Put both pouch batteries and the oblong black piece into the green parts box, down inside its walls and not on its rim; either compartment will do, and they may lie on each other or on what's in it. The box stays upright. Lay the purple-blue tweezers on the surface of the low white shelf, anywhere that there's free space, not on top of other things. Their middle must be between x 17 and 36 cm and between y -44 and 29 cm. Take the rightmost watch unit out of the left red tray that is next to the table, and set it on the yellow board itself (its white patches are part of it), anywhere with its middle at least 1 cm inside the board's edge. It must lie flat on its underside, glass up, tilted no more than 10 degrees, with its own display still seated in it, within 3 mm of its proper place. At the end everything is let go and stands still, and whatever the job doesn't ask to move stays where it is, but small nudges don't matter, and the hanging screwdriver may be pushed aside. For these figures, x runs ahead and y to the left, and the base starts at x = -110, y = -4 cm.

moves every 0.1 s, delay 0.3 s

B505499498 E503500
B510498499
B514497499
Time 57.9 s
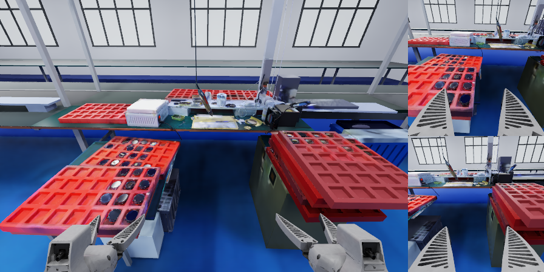C531 R572620329499539592600500501119e552568168 L440621327497537593600501502119e443563165 E500530

B518496499
B520495499
B521495499
B521495499
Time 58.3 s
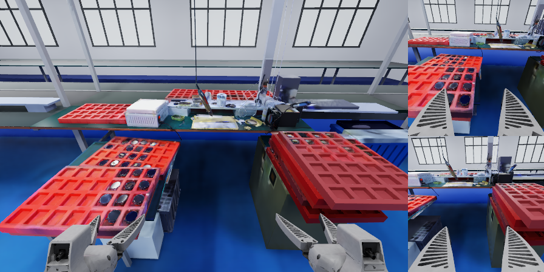C531 R572620329499539592600500501119e552568169 L440621327497537593600501502119e443563165 E500530

B521495499
B521494499
B521494499
B521494499
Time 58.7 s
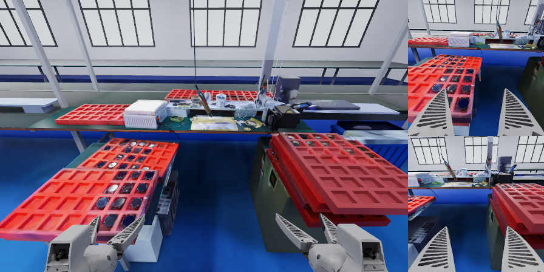C531 R571617328499539592600500501119e552565167 L439618325497537593600501503119e443560163 E500530

B522494499
B522495499
B522495499
B521495499
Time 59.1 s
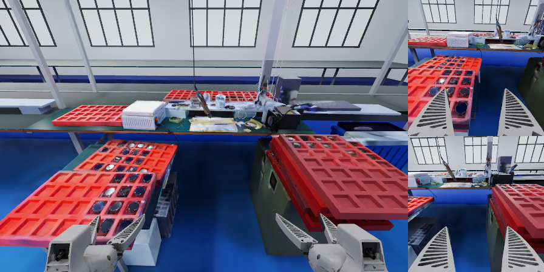C530 R574614325500539592600500500119e553562164 L442615323498537593600501502119e444557162 E500530

B521495498
B521494498
B521494499
B521494499
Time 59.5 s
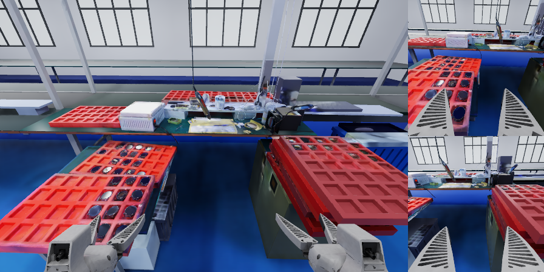C530 R572615330499539592600500501119e552563169 L440616327497537593600501503119e443558165 E500530

B521495499
B521495499
B521495499
B521495499
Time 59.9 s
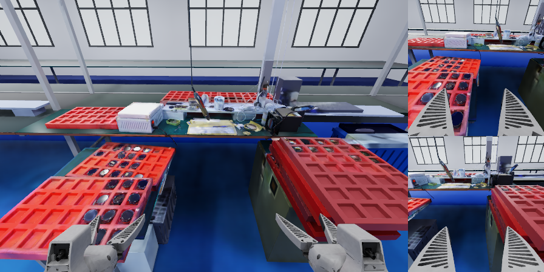C530 R569611328499539592600500501119e549559167 L437612325497537593600501503119e440554163 E500530

B521494499
B521494499
B521494499
B521494499
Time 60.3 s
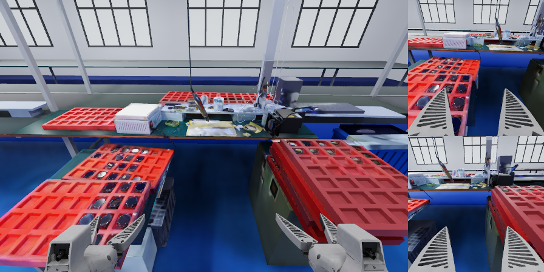C531 R572616326500539592600500501119e552564166 L440617324498537593600501502119e443559163 E500530

B521495499
B521495498
B521495498
B522495499
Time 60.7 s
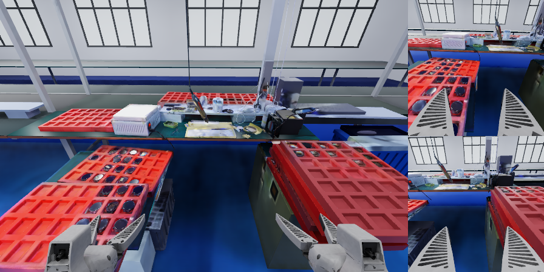C531 R571617328499539592600500501119e551565168 L440618326498537593600501502119e442560164 E500530

B522495499
B522494499
B521494499
B521494499
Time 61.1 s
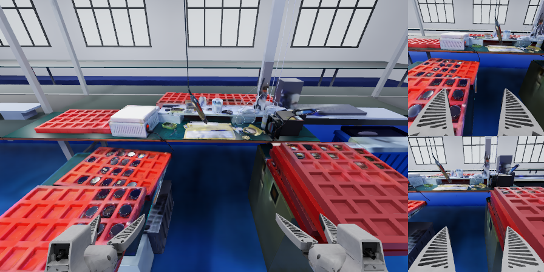C530 R570613329500539592600500500119e549561169 L438614328498537593600501501119e439556167 E500530

B521494499
B521495499
B521495498
B521495499
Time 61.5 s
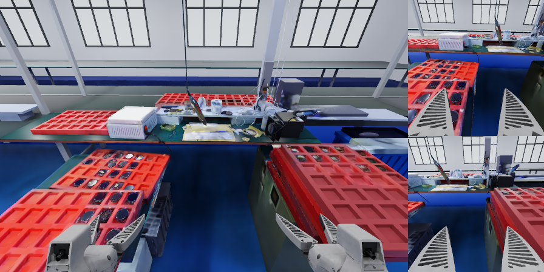C530 R572615328499539592600500501119e552563167 L440616325497537593600501502119e442558164 E500530

B521495499
B521495499
B521494498
B521494499
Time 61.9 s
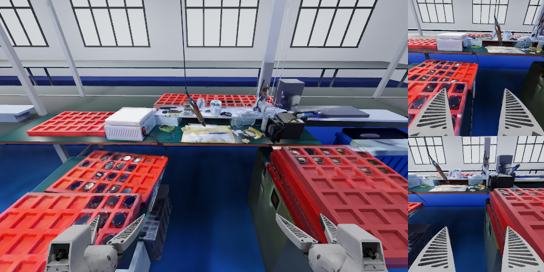C530 R572618328499539592600500501119e552566168 L440619325497537593600501503119e443561164 E500530

B521494499
B521494499
B521495499
B521495499
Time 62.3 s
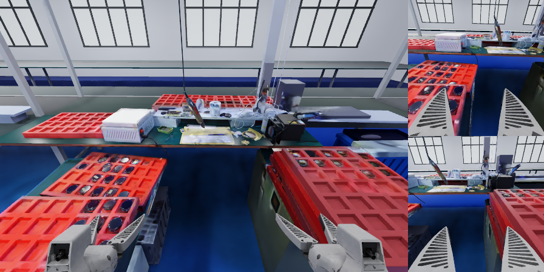C531 R568618328499539592600500501119e548566168 L436619326498537593600501502119e438561164 E500530

B521495499
B522495499
B522495498
B522494498
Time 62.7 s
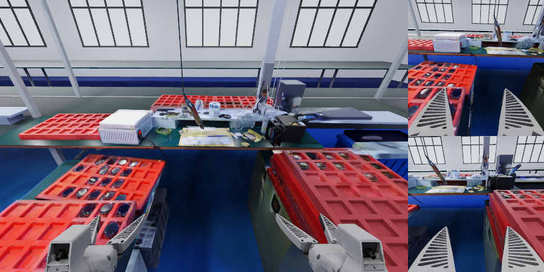C531 R573614327500539592600500500119e551562166 L441615326498537593600501501119e442557164 E500530

B521494499
B521494499
B521494499
B521495499
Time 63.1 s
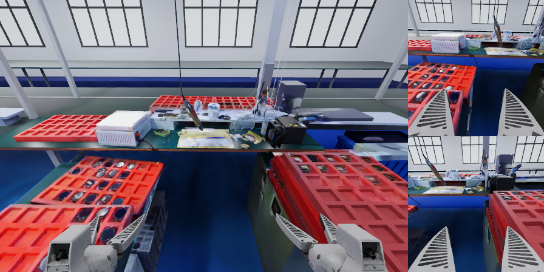C531 R571617331499539592600500501119e552565171 L440618329497537593600501502119e442560167 E500530

B521495499
B521495499
B521495499
B521495499
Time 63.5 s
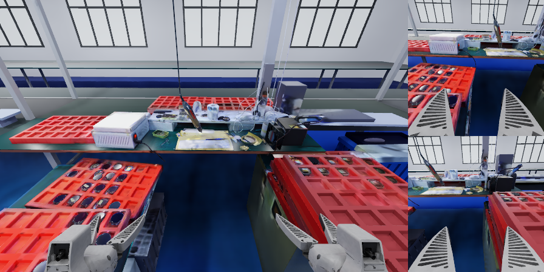C531 R570616326499539592600500501119e551564166 L439617324498537593600501502119e441559163 E500530

B521494498
B521494499
B521494499
B521495499
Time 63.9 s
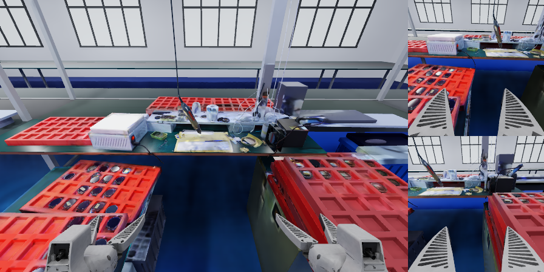C531 R569616327500539592600500500119e547564167 L437617326498537593600501501119e438559164 E500530

B522496499
B522497499
B522498499
B522498500
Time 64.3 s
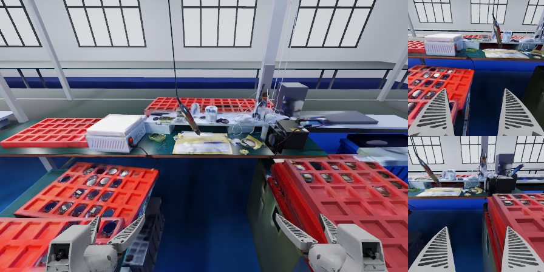C531 R571621328500539592600500500119e550569167 L439622326498537593600501502119e441564165 E500530

B522498500
B522499500
B522499500
B522499500
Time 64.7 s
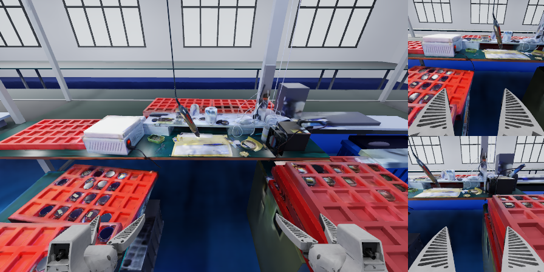C531 R571615325500539592600500500119e550563165 L439616323498537593600501502119e441558162 E500530

B522499500
B522499499
B522499500
B522499500
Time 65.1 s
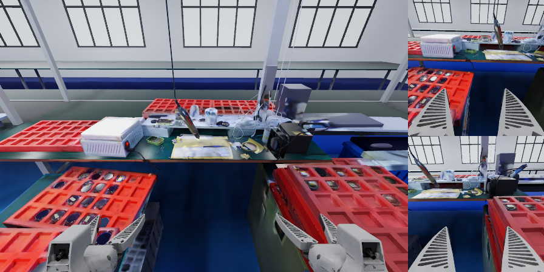C530 R573611328500539592600500500119e552559167 L441612326498537593600501502119e442554165 E500530

B522499500
B521499500
B521498500
B521498500
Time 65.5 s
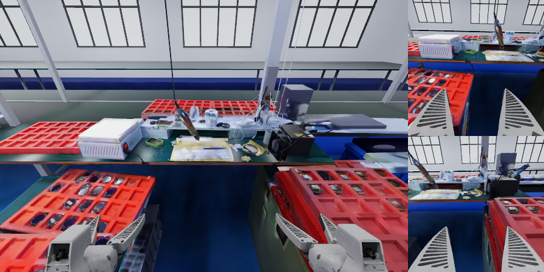C531 R572614328500539592600500500119e551562167 L441615327499537593600501501119e441557165 E500530

B522498500
B522499500
B522499500
B522499500
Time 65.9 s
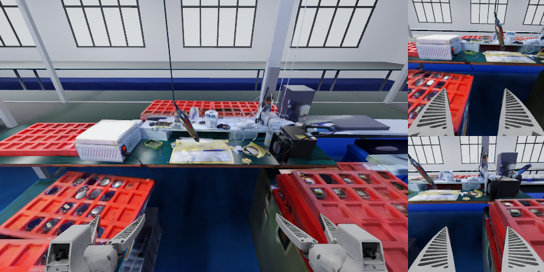C531 R572617328500539592600500500119e551565168 L440618327498537593600501502119e442560165 E500530

B522499500
B522499500
B522499500
B522499500
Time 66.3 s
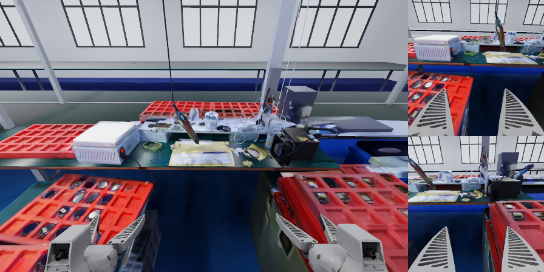C531 R570617325500539592600500500119e549565165 L439619324498537593600501501119e440561162 E500530

B522499500
B522499500
B522499500
B522499500
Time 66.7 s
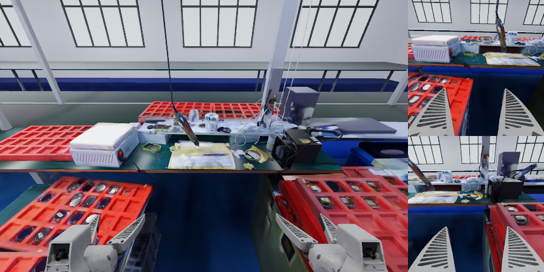C530 R572614330499539592600500501119e552562169 L440615328497537593600501502119e442557166 E500530

B522499500
B522499500
B522499500
B522498500
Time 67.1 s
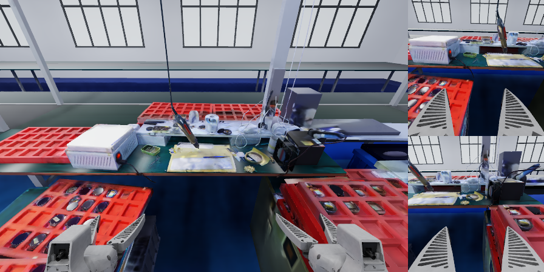C530 R570616328500539592600500500119e549564168 L438618327498537593600501501119e439560165 E500530

B521498500
B521498500
B521499500
B522499500
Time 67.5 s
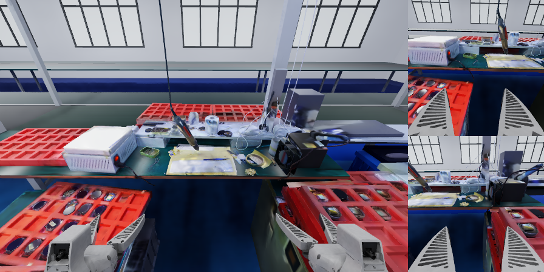C532 R570617325500539592600500500119e550565165 L438618323498537593600501502119e440560162 E500530

B522499500
B522499500
B522499500
B522499500
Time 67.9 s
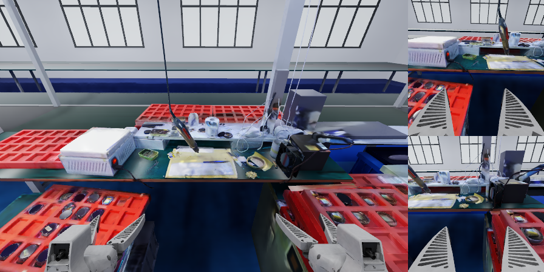C531 R571614330501539592600500500119e549562170 L439615329499537593600501501119e439557168 E500530

B522499500
B522499500
B522499500
B522499500
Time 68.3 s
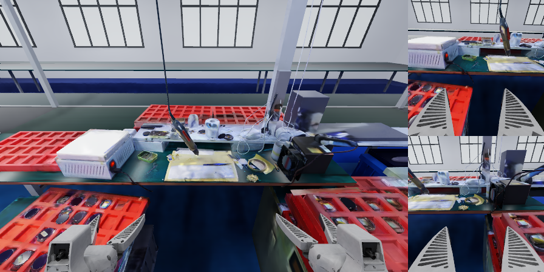C531 R567616328501539592600500499119e545564168 L435617328499537593600501501119e435559166 E500530

B522499500
B522499500
B522499500
B522499500
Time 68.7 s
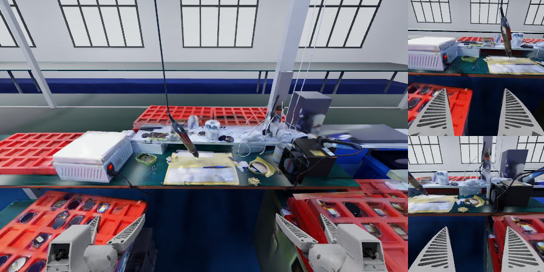C530 R571613329499539592600500501119e552561169 L440615327497537593600501502119e442557165 E500530

B522498500
B522498500
B522498500
B521499500
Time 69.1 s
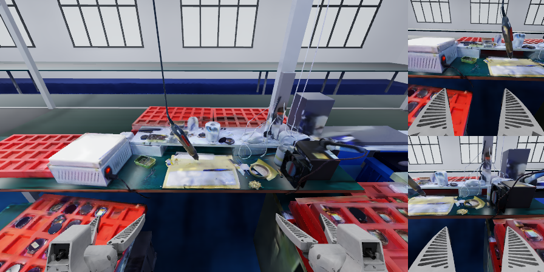C531 R572615328499539592600500501119e552563168 L440616326498537593600501502119e442558164 E500530

B521499500
B521499500
B522499500
B522499500
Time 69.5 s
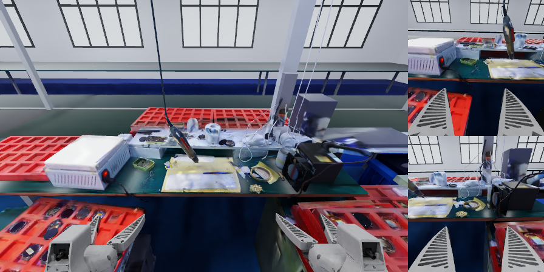C531 R570615328499539592600500501119e551563167 L438616325497537593600501503119e441558163 E500530

B522499500
B522499500
B522499500
B522499500
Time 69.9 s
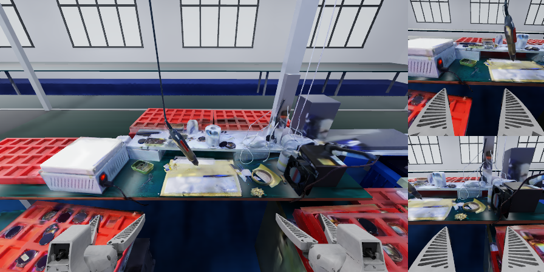C530 R571614324501539592600500500119e549562163 L439615323499537593600501501119e440558161 E500530

B522499500
B522499500
B522499500
B522499500
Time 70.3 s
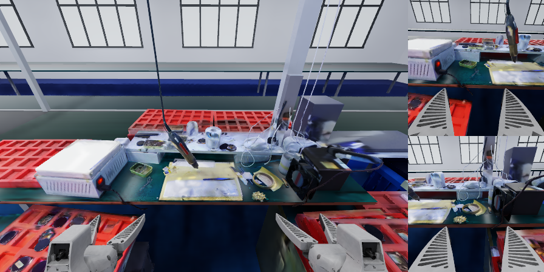C531 R569612333499539592600500501119e550560172 L438613331498537593600501502119e440555169 E500530

B517499500
B512498500
B507498500
hold
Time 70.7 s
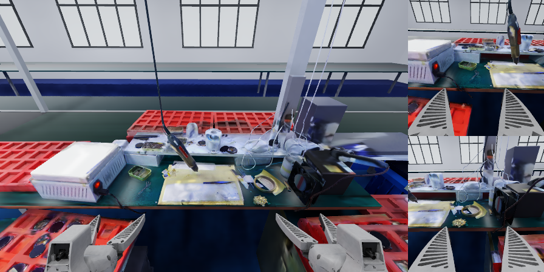C532 R572620328499539592600500501119e553568167 L440621325497537593600501502119e443563163 E500530

hold
hold
hold
R497500503498498499500
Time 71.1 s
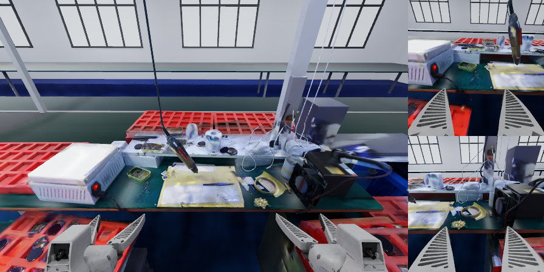C530 R566613328500539592600500500119e545561168 L434614327499537593600501501119e435556165 E500530

R495500505496496498500
R492499508495493497500
R489499510494492496500
R488498512494491496500
R487497513493491496500
R488497514493491495500
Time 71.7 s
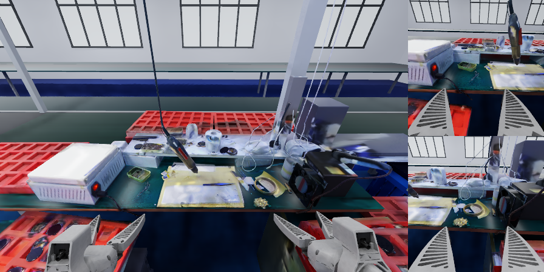C531 R572617326498544590600497504119e554569167 L442617325499537593600501501119e441559163 E500530

R488496514494491495500
R488495514495490496500
R488495514495490496500
R490495514495491495500
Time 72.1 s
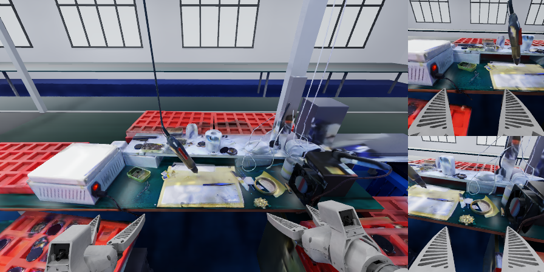C531 R567618330489555583598492518119e567587180 L442617325499537593600501501119e441559163 E500530

R492496514497491496500e566506550
R497498509496495496500e574491544
R497499510493494495500e589480562
R495499512491491493500e597466575
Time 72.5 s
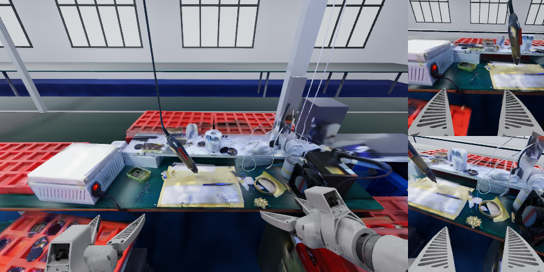C531 R562618334481561577594490531119e581600201 L442617325499537593600501501119e441559163 E500530

R491498519487484490500e606448606
R488495526484478487500e609420627
R489493533483475485500e600395633
R496491538483476483500e581376627
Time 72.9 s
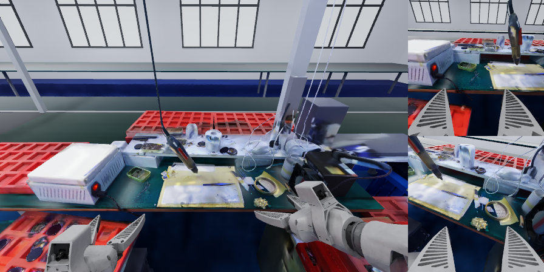C531 R557620336476566571591490539119e600597215 L442617325499537593600501501119e441559163 E500530

R506489539486480483500e550391609
R515485542490485485500e520424592
R514483543493486488500e501449579
R507483541493485490500e494456572
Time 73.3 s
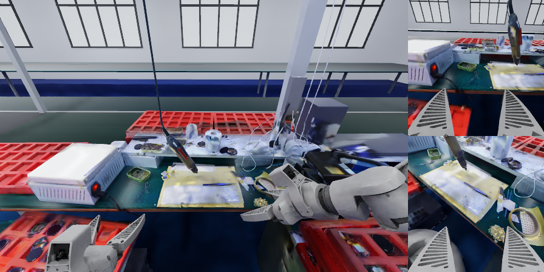C531 R544623340464579549575493566119e624578246 L442617325499537593600501501119e441559163 E500530

R499483542494482492500e488460567
R492482542494480493500e483464563
R485482542495478495500e481466557
R481484540495477497500e479467551
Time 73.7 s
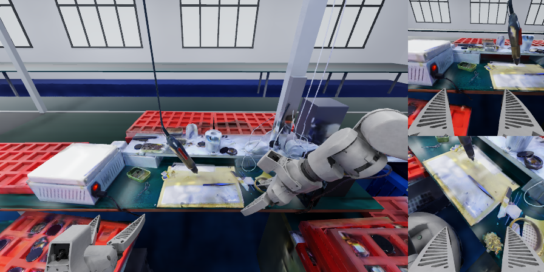C531 R544625347466588533561494579119e627563269 L442617325499537593600501501119e441559163 E500530

R480487536497478499477e481472540
R482488532499480500477e482478532
R483488528501485502465
R484495521501487503478
